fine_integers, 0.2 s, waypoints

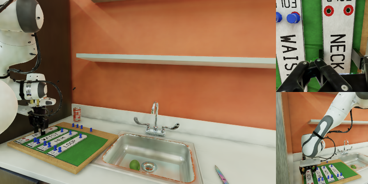R 471 386 143, 0 0 -100, 8 100 0, 51. Camera -78 -368 532, 95 28 -16, 29 -96 5
47096,38584,14275,-1269,-31350,-47,5132

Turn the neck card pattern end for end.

47252,38447,14303,-1375,-31380,0,1158
